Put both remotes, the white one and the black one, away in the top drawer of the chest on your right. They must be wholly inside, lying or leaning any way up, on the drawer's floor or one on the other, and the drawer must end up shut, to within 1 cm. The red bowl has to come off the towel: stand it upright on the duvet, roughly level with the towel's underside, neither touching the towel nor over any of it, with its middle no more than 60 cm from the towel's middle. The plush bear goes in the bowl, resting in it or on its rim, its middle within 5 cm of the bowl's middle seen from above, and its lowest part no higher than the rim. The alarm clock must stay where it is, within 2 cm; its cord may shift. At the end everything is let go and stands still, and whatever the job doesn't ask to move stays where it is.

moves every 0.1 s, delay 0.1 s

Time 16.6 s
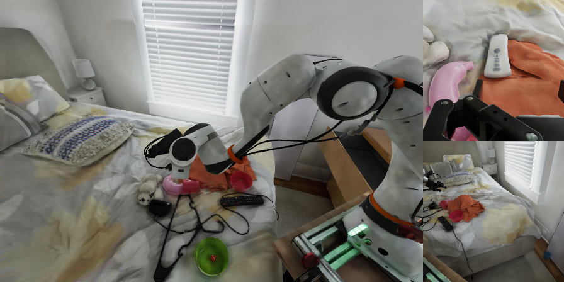C534 R465639409482570569571461558090e573527349

R497500503501497500500
R497501503
R497501502
R498501502
hold
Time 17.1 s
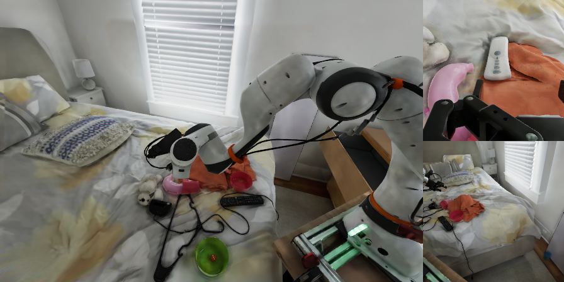C534 R465639410481570569570460559090e573527350

hold
hold
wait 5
R498513507500500500495
R495525514500500500495
R494529516
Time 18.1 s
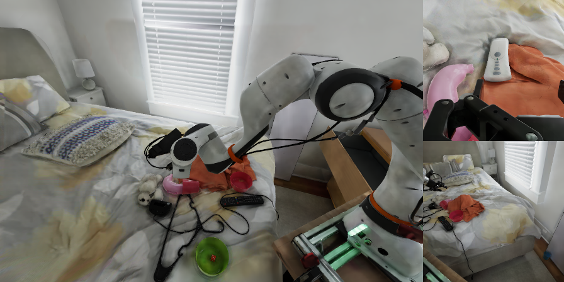C534 R465640411480569569570460560087e573528350

R492536521
R490538523500499500500
R489532520
R488533521
R486535523502499500500
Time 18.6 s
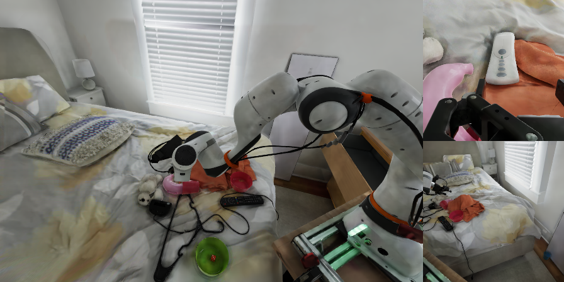C534 R464652417481570568569460560085e570538354

R487530520
R487528520
R486524521
R486520521
R487518521
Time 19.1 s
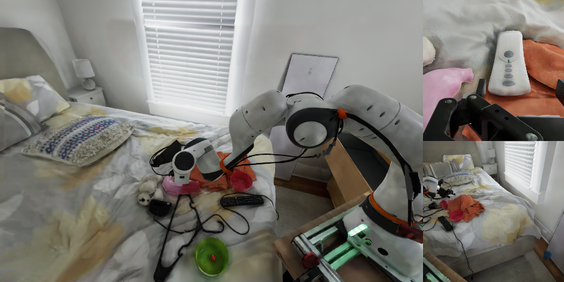C534 R461664425481570569568459560085e568552358

R489517518
R490516515
R491514511
R491513509
R491512507
